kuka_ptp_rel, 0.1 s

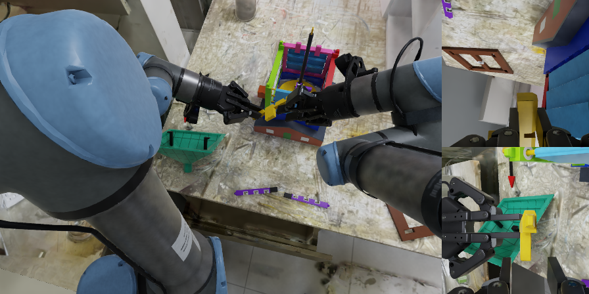R joints -64 -108 -130 -1 132 41, 451 13 265, 4 77 -64, -4 -64 -77, 30. L joints -66 -106 -127 -68 37 -66, 470 90 217, 5 -86 -51, 97 16 -18, 15. Camera 91 7 885, 36 21 -91, 23 -96 -13

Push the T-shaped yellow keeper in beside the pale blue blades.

R: GRIP(29.3)
L: PTP_REL {A1 0.01, A2 0.02, A3 -0.01, A4 0.09, A5 0.02, A6 -0.13}
L: GRIP(0.0)
